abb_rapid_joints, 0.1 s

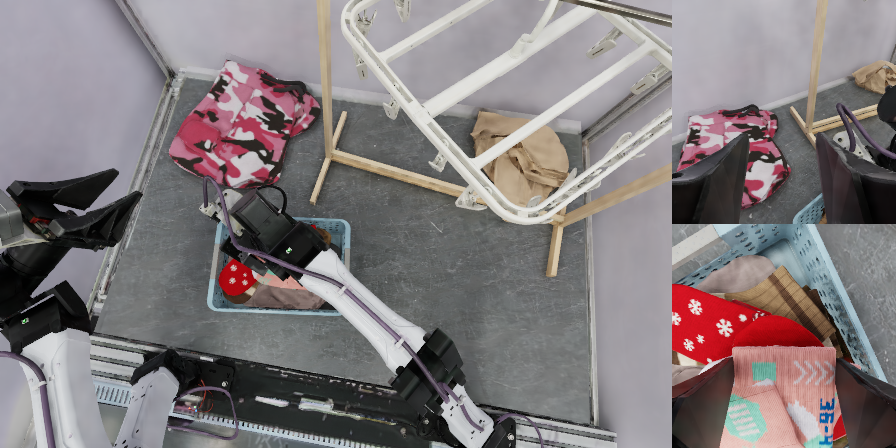R joints 56 134 127 -47 -7 -10, 298 180 120, 21 56 -80, 94 -35 0, 74. L joints 41 57 44 41 69 -26, 294 343 373, 85 -50 18, -51 -86 1, 48. Camera 149 0 858, 28 5 -96, 17 -99 0
T_ROB_R: MoveAbsJ [56.1,134.0,126.7,-46.6,-7.0,-10.1], vmax, fine, tool0;
T_ROB_R: g_MoveTo 73.9;
T_ROB_L: MoveAbsJ [41.3,56.6,43.9,40.6,69.2,-26.3], vmax, fine, tool0;
T_ROB_L: g_MoveTo 48.1;

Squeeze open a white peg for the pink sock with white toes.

T_ROB_R: MoveAbsJ [56.2,136.1,136.7,-54.9,-7.0,-10.1], vmax, fine, tool0;
T_ROB_R: g_MoveTo 63.4;
T_ROB_L: g_MoveTo 47.6;
